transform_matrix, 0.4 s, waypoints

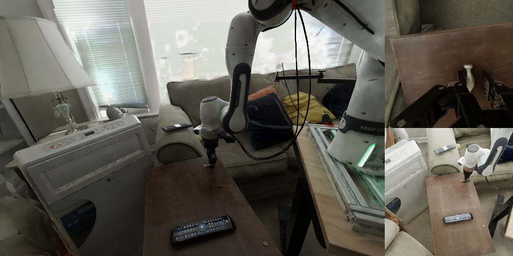R 496 -31 13, 0 1 -100, -51 86 1, 21. Camera 289 581 529, 40 -81 -42, -91 -40 -8
matrix: -0.862 -0.508 -0.003 0.496 -0.508 0.861 0.007 -0.031 -0.001 0.007 -1.000 0.013; gripper: 0.021

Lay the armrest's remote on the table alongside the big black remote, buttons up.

matrix: -0.860 -0.511 0.003 0.498 -0.511 0.860 0.004 -0.032 -0.005 0.003 -1.000 0.016
